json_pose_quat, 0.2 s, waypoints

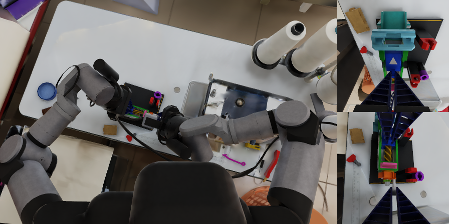R 324 36 104, 38 47 -79, 92 -29 27, 10. L 347 138 113, -6 -22 -97, 95 -30 1, 8. Camera 145 -1 1159, 18 0 -98, 0 -100 0
{"right": {"position": [0.324, 0.036, 0.104], "rotation": [0.069, -0.740, -0.592, -0.313], "gripper": 0.010}, "left": {"position": [0.347, 0.138, 0.113], "rotation": [0.072, 0.802, 0.585, -0.092], "gripper": 0.008}}

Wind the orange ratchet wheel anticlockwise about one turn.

{"right": {"position": [0.316, 0.041, 0.107], "rotation": [0.071, -0.739, -0.595, -0.308], "gripper": 0.000}, "left": {"position": [0.345, 0.132, 0.113], "rotation": [0.074, 0.804, 0.582, -0.096], "gripper": 0.000}}
